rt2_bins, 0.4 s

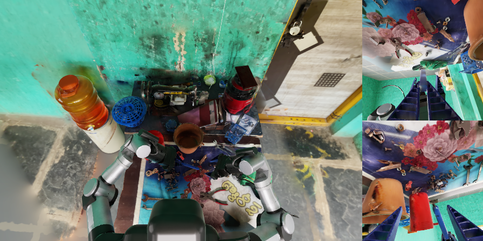R 388 -182 174, 16 55 -82, -90 43 11, 76. L 399 -39 217, -7 -64 -77, 98 -18 6, 13. Camera 33 -45 1310, 50 1 -87, -1 -100 -1

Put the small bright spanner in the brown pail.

0 136 119 120 126 127 115 66 136 136 138 139 118 115 255
